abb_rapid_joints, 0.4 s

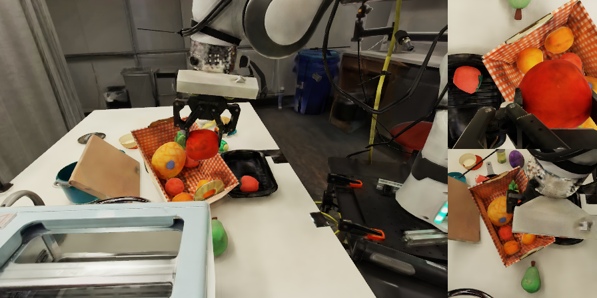R joints -5 4 17 -130 -5 144 87, 557 114 189, 17 0 -99, 93 33 16, 69. Camera 391 572 434, 22 -85 -48, -97 -24 -2
MoveAbsJ [-4.9,3.8,17.1,-130.1,-5.2,143.6,87.3], vmax, fine, tool0;
g_MoveTo 69.5;

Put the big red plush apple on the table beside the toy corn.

MoveAbsJ [-6.4,2.1,16.3,-131.4,-3.6,143.5,83.8], vmax, fine, tool0;
g_MoveTo 29.9;
